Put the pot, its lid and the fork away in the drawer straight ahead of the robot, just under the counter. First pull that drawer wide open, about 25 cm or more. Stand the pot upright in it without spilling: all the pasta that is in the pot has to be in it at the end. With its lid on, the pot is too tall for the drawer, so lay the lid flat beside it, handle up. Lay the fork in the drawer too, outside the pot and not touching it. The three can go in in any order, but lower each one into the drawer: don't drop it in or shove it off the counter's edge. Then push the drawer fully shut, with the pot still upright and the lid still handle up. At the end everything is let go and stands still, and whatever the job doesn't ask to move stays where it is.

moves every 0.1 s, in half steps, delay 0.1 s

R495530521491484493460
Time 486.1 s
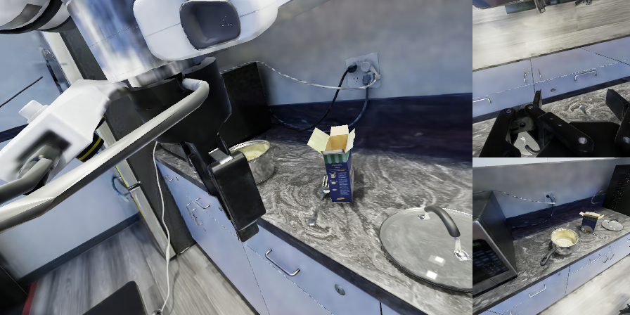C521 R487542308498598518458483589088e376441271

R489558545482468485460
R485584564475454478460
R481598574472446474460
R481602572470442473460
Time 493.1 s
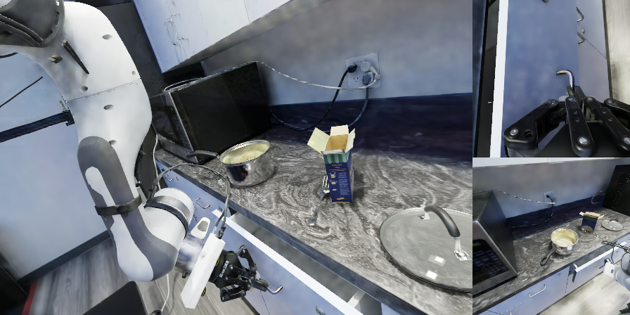C521 R479624348572569493436562454008e436464325

R372502405492502513493
R372502405492502513493
R398502422494502511493
R424502440495502509493
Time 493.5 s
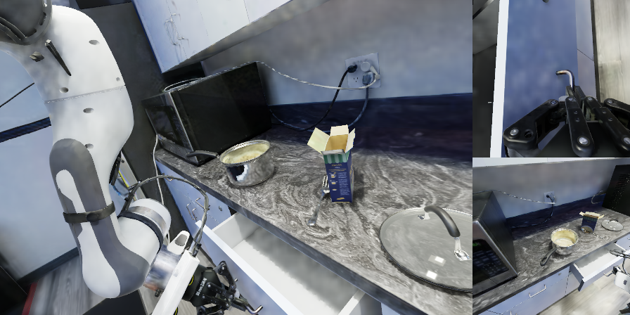C521 R466624339570570492435560453008e434462325

R448502458495502509492
R464502469495502507493
R472502474495502507493
R472502474495502507493
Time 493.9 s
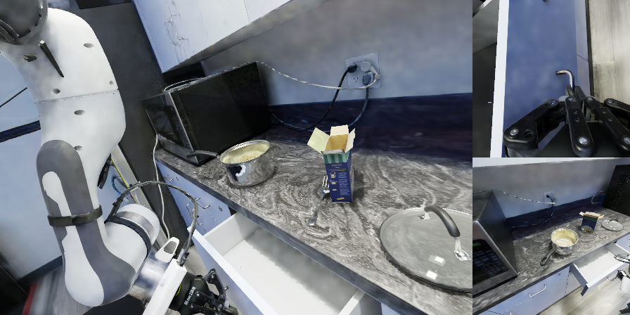C521 R462624336570571492434559453008e432461325

R473502474495502507493
R473502474495502507493
R473502476495502507493
R475502476495502507493
R475484476495502507517
R477464478495502507517
R477434478492502515516
R486400484487502520507
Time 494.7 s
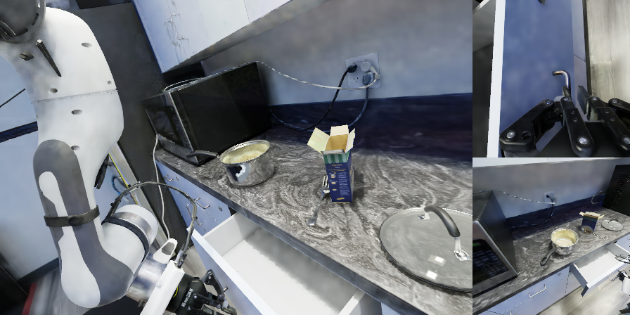C521 R460623335568573491433557453021e431459324

R501378492482500524500
R510366497482498526500
R514368498482496528475
R514378498482496528475
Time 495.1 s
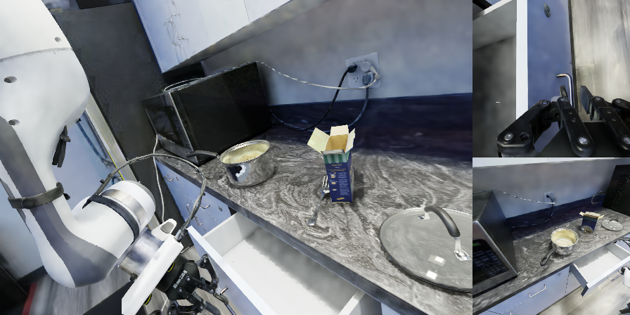C521 R458612334558580483425544450023e420449314

R518392501484494528478
R520406503486494528489
R534424515484494530500
R547438525483494534500
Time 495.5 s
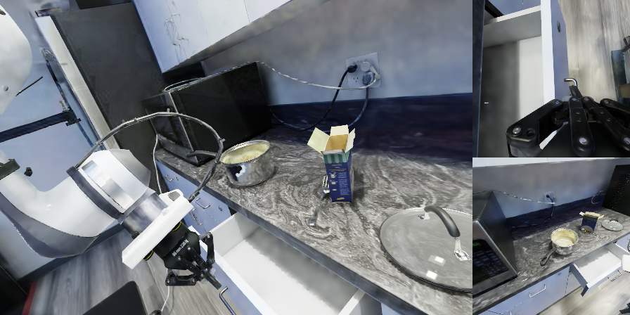C521 R461598336546585475420528447000e408441303

R569458542480492538500
R589474553478492541500
R587504553478494537500
R579534552479494535500
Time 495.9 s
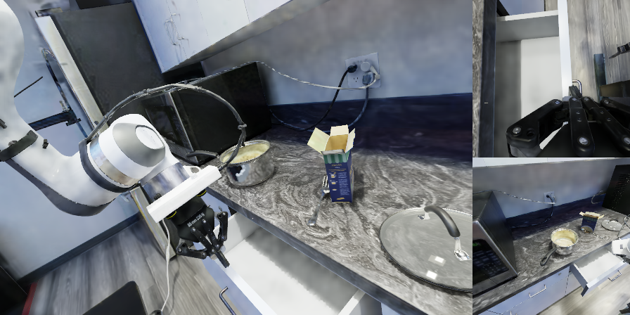C521 R469591340532589467417510445000e406441302

R551570536484496528500
R529592522489496523500
R507594505494498515500
R497582495497496510500
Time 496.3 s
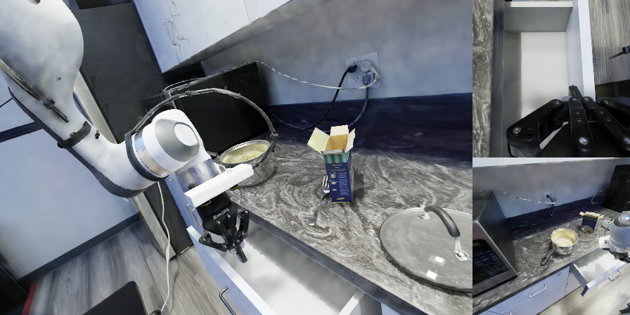C521 R475598344522589461417496444000e418446310

R493554495499496506500
R488530496
R485510494
R475504488500500500500
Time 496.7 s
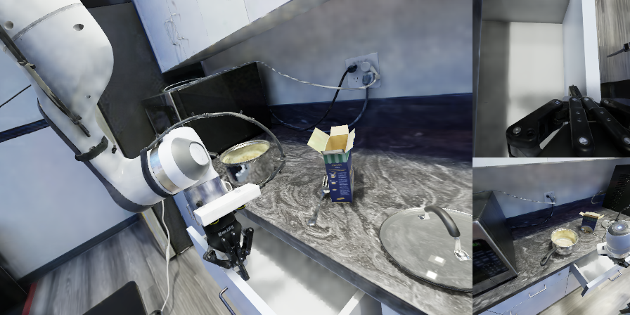C521 R473607343519589459418491443000e425451314

R466502481
R457502474499500504500
R448502466
R441498459
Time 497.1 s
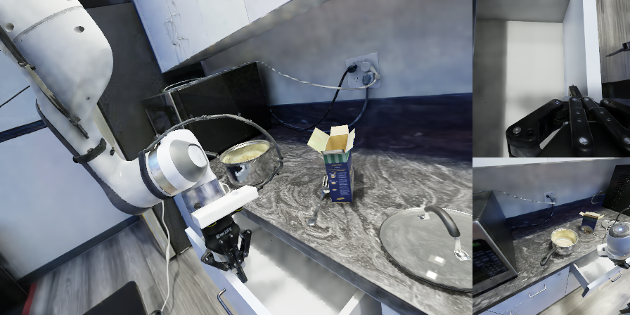C521 R471608342519589459418491443000e425451314

R423496446497500506500
R409492434497500506500
R396492426497500508500
R388492421497502508500
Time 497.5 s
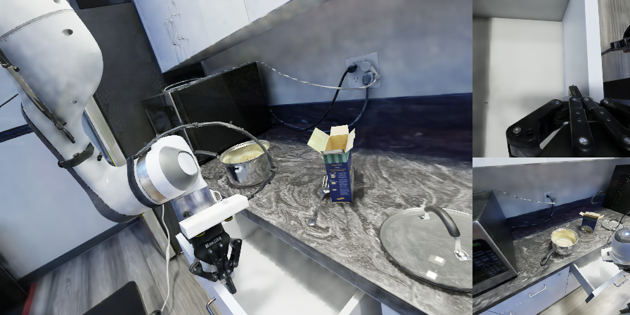C521 R464609337517589458419488443000e422449313

R388490421497502508500
R390490421497502506500
R403490431497502506500
R418488442
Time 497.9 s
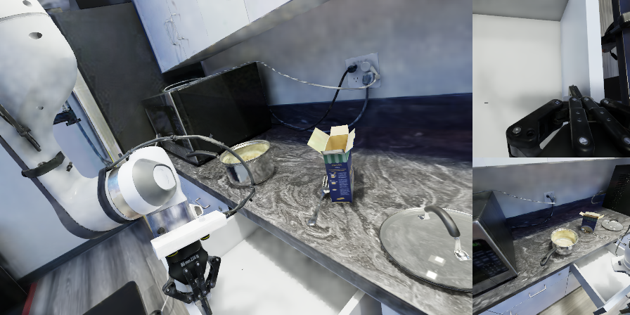C521 R451609328514589456419484443000e417446310

R441488459
R463488474
R480488485
R487490492
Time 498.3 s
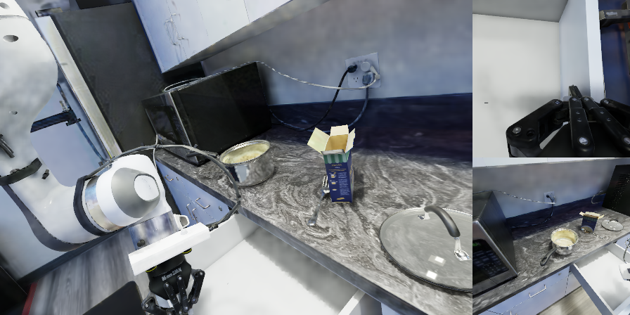C521 R444609322513588454420482443000e414444308

R489490494
R489492494
R489494494
R491496495
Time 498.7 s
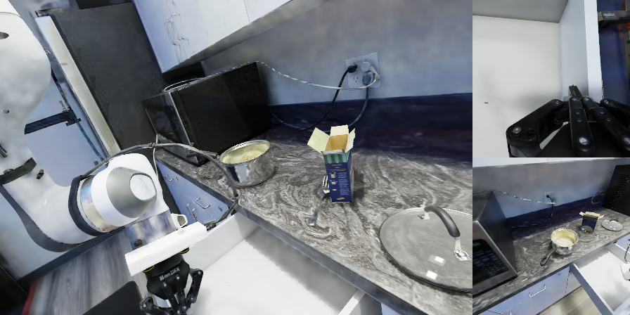C521 R443608322513588455419483443000e413444307

R490498497
R490500497
R490500497
R492500497
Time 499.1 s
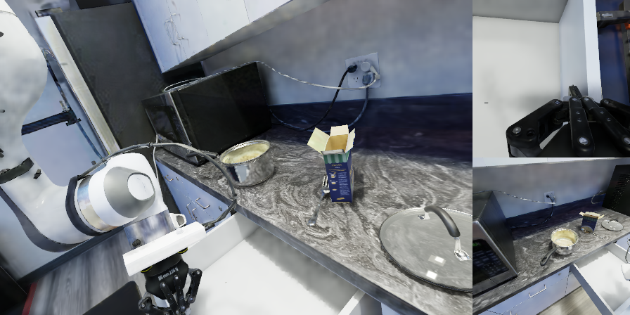C521 R443607322513588455419483444000e412443307

R496500497
hold
hold
hold
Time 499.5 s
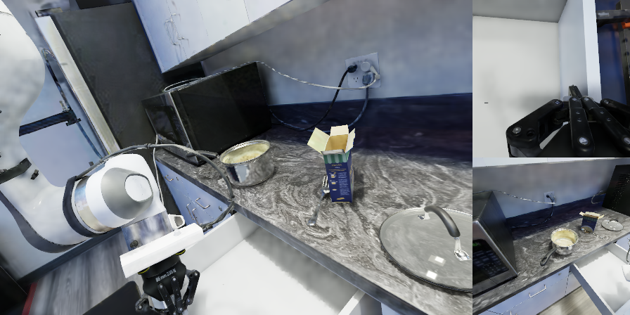C521 R442607321513588455419483444000e411443306

hold
R541476526502502500500
R577452552504506499500
R600404563510512497500
R614366565515518494500
R631352545517522492500
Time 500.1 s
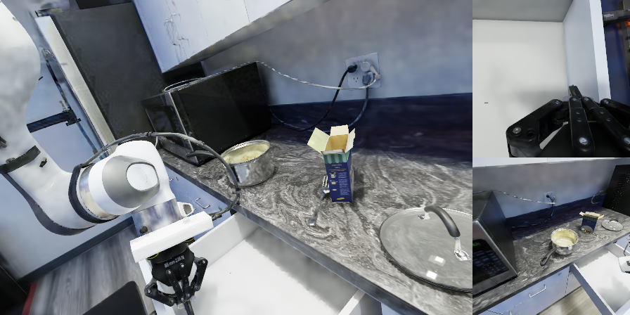C521 R448602326508590458415484449000e408442303

R644352527519524493500
R661372505517526494500
R673394493517526496500
R682412486516528498500
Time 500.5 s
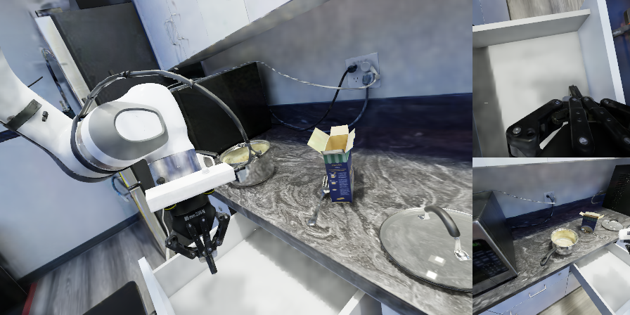C521 R467582331507594467408493460000e398439295

R684424486516528500500
R688430487516528502500
R690434489516526504500
R693438490516526504500
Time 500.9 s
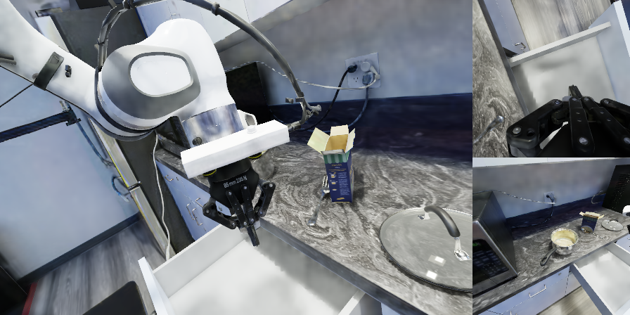C521 R490570327505597477403499475000e402439293

R695440490514526504500
R699448491514528504540
R703456493514528504540
R707476496516528504540
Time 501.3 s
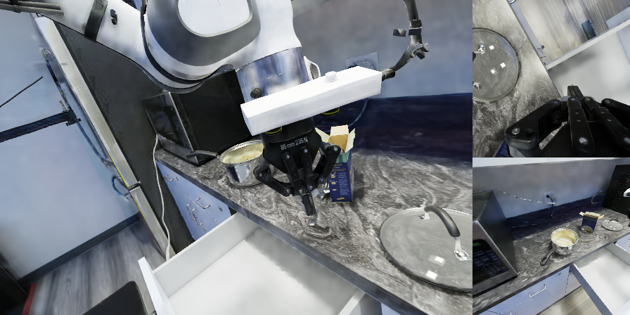C521 R515559325502599487400501490008e413442295

R710494498516526504535
R698512501514524504526
R684524502512520504516
R651526504508514503506
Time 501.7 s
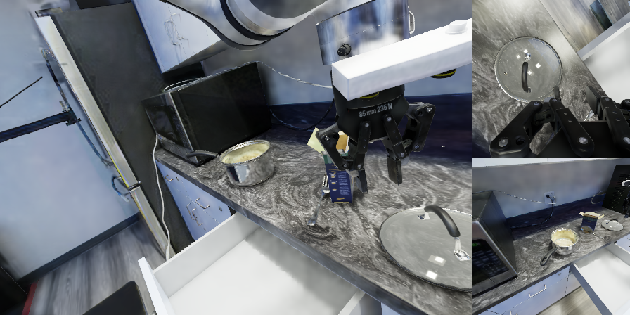C521 R540556324502600497400502506045e428449298

R622522506503510505500
R584514506
R556508506
R538504505
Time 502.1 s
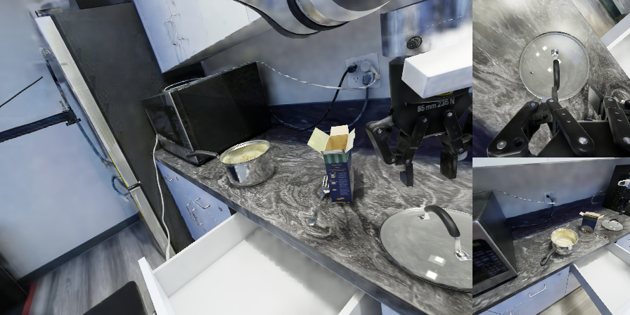C521 R554559324501600501401501513048e440457300

R526502502
R520502501
R518502499
R520502499
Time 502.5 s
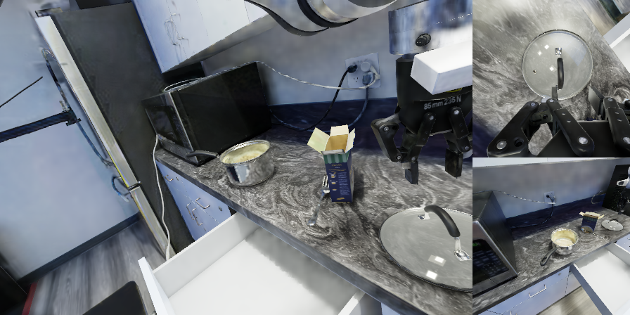C521 R556559324500600501401500513048e443459300

R520500499
R516496500
R508494501
R502494500
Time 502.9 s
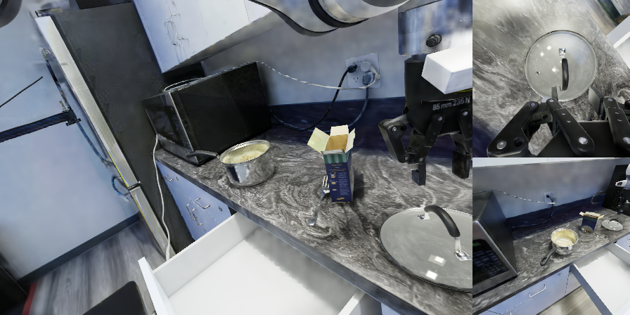C521 R558560324499600500401499513048e445461301

R498494500
R496498497
R495498495
R495500495
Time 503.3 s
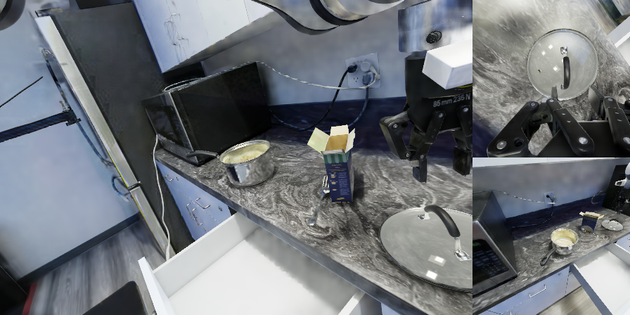C521 R559559325499600500401500512048e445461302

R494500497
R494500497
R494500497
R494500499
R494500499
R494500499
R494500499
R496498499
R496496499
R498496502
hold
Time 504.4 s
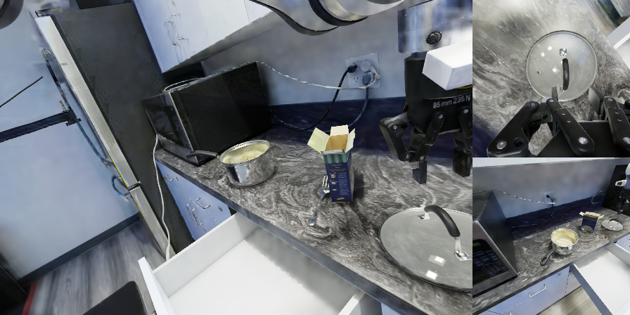C521 R558559324499600499401499512048e445461302

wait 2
R502502502
R504502503
R504502501
R504502501
R504502501
R504536499
R506570499500498498500
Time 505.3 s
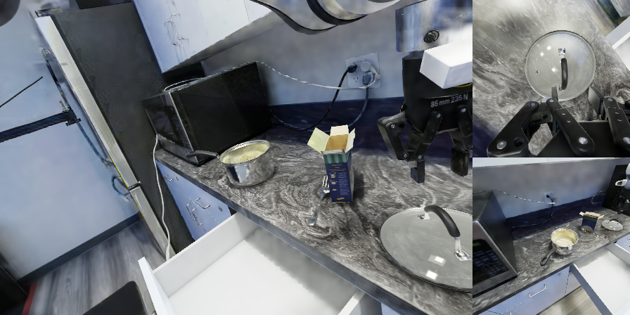C521 R558559324499600499401499512048e444461302

R507598497
R508614497
R508596499
R510574499
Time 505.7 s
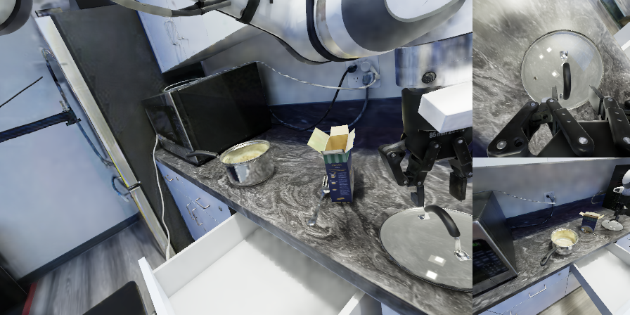C521 R557571324500600499401500512048e446463302

R510540501502498500460
R510518501502498500460
R510506501502498498460
R510502501502498498466
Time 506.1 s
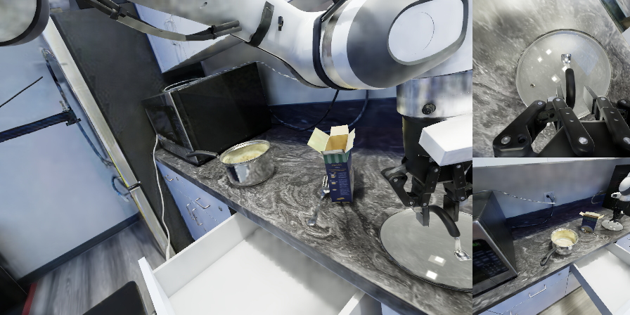C521 R557578324499600498401500511029e449465303

R510502499502498498476
R506504499502498500486
R506504499502498500487
R506504501502500500487
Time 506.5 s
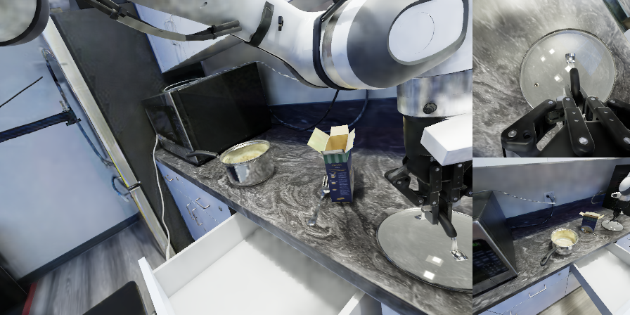C521 R558577324500600499401500510013e449465303

R506504501
R506504501
R506504501
R506504501
R502482498
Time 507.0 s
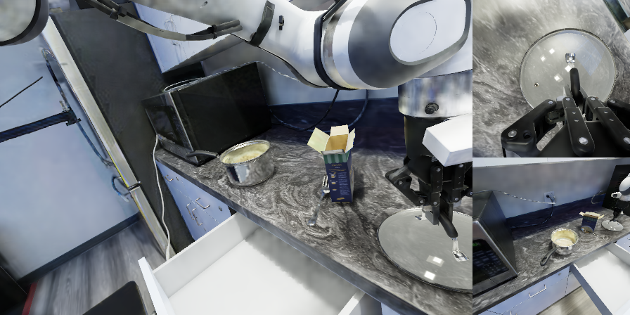C521 R558577324500600499401500510013e449466303

R498460498
R485444490
R472428486
R464424485
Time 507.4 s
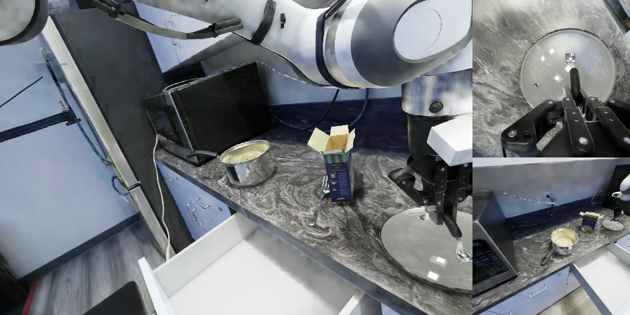C521 R559576323501600499401501510013e449465302

R456428483
R457442488
R461458490
R467468493
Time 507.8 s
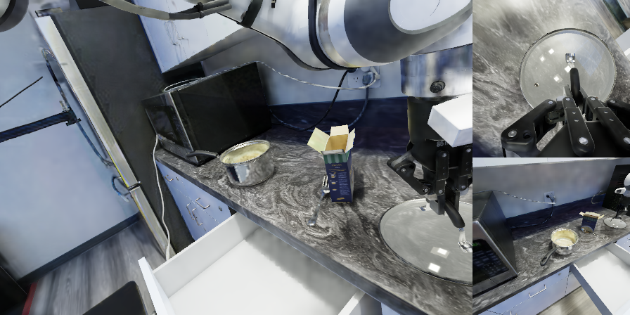C521 R557570321501600500401501510013e446462301

R470474496
R472474496
R476474497
R482478497
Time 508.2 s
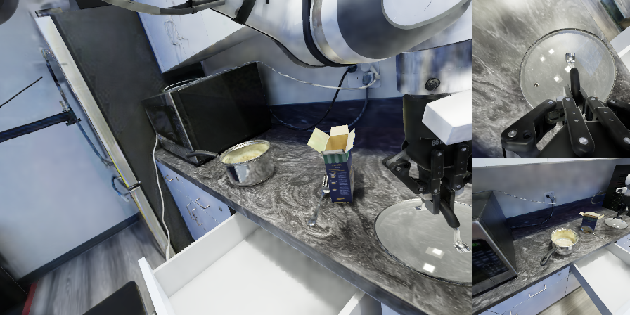C521 R555569321500600500401500511013e444460300

R490486499
R496496499
R502504500
R504508501
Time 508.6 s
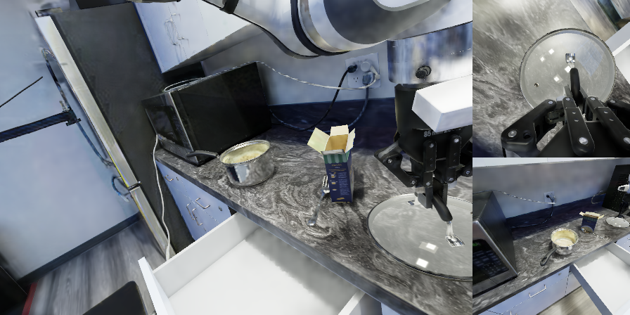C521 R553566320500600500401500510013e442458300

R508506501
R508504501
R510504499
R510504499
R510504501
R510504501
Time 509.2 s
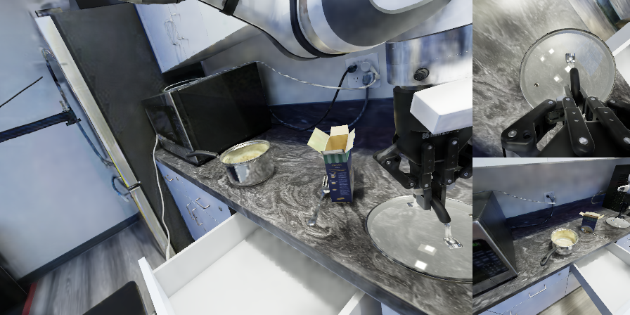C521 R552566320499600500401499510013e442458300

R510502501
R510500501
R510498501
R508498501
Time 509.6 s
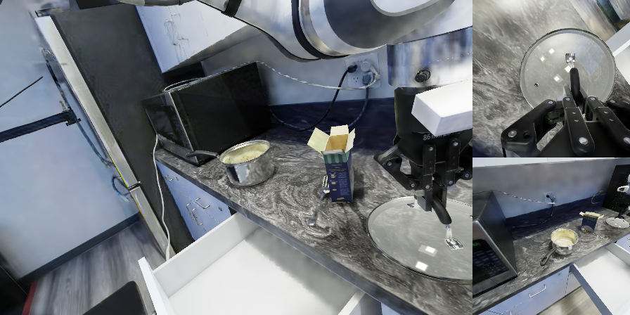C521 R553567320499600500401500510013e442458300

R504500501
hold
hold
hold
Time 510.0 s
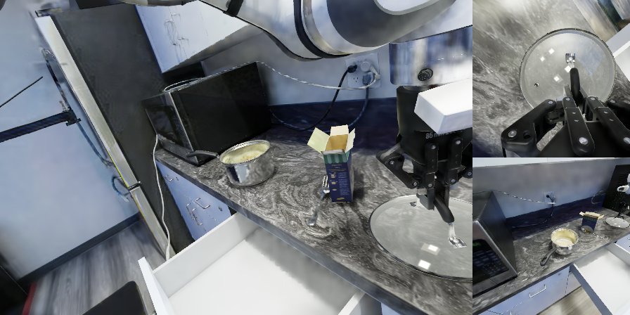C521 R553567320500600500401500510013e442458300

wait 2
R452498499500504500490
R406498496500510500490
R359496498500514500490
R322490498500516500490
R303484504498518500490
R297482509498518500490
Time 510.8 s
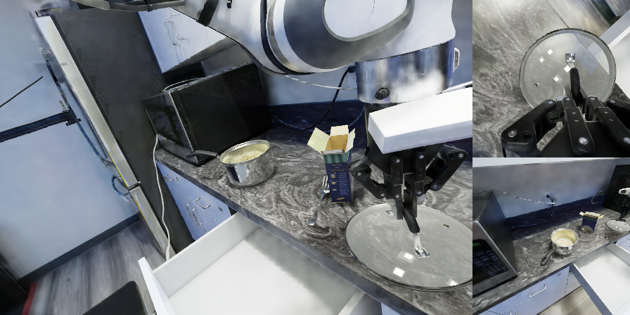C521 R541568321499600499401499516013e434453299

R295484517498518500490
R301488523500518498490
R307490535500518498490
R312492543500518498490
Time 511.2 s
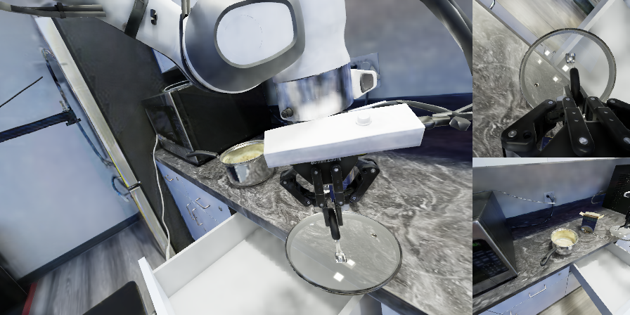C521 R517567325498600498403498524013e418444296

R319494552498518498490
R326494559499518496490
R333496565499518496490
R339496567499518496490
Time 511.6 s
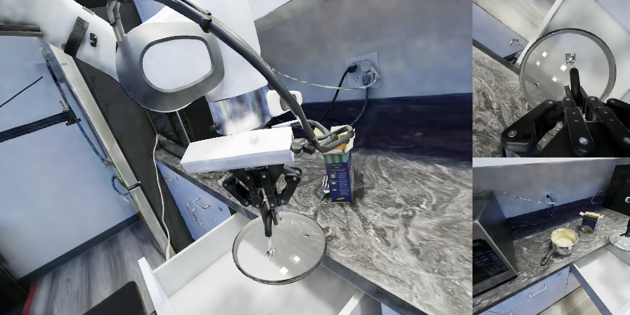C521 R494568336497600498405498532013e404439293

R343498568499520496490
R347498569499520496490
R348502569501520496490
R348504569500520498490
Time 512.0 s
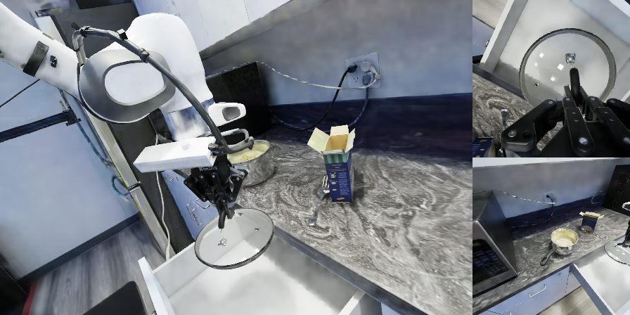C521 R473568348498600497408499539013e393438291

R355524564502522498490
R362542557500522498490
R390582533500524498490
R417616512500524500490
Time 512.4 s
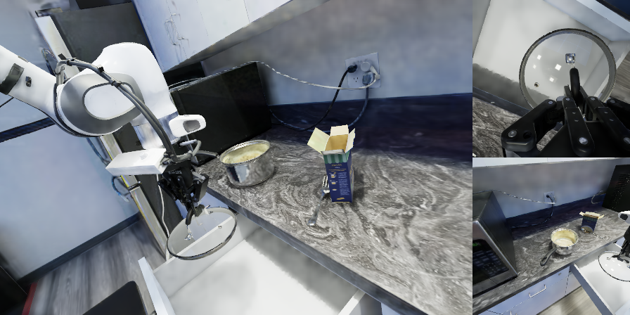C521 R453571361499600497412500547013e388438291

R449644493500522502490
R468662483497520504490
R480662483497514504490
R488658486497510504490
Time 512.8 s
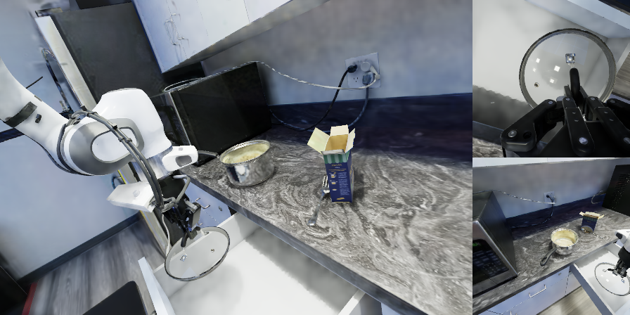C521 R445589362500600497416501555013e397439299

R489644490499508504490
R493632493499506504490
R496610497
R496592501
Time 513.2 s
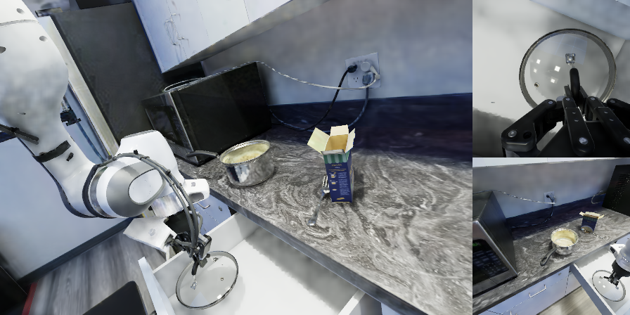C521 R445609360499600497418501557013e416446312

R493568503
R493552503
R492536501
R492528497
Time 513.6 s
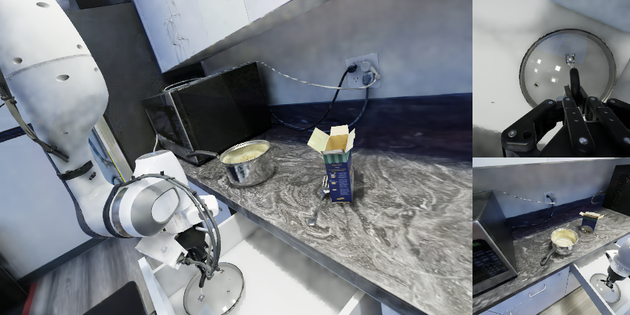C521 R445620361498600497418500557013e424454321

R493516495
R493508495
R491504491
R489504490
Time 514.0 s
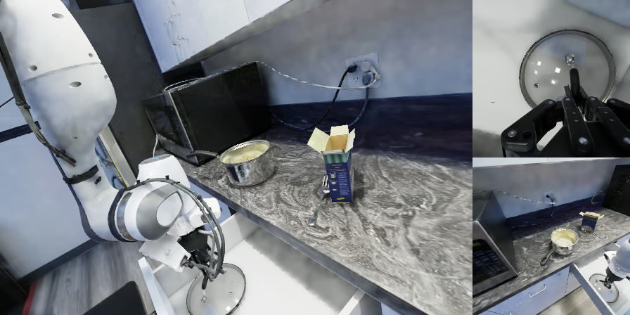C521 R445622362499600498418500557013e425456324

R487504490
R487504490
R487504490
R489504490
